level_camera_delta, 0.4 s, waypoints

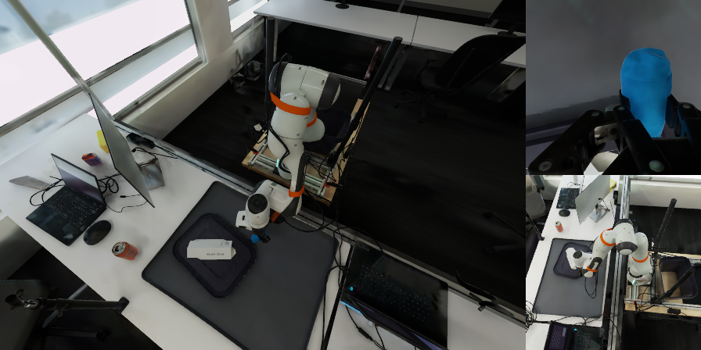R -19 941 280, 1 100 -1, 64 -1 -77, 34. Camera 1027, 0 83 55, 100 0 0

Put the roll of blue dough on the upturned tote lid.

R374483382502522501466
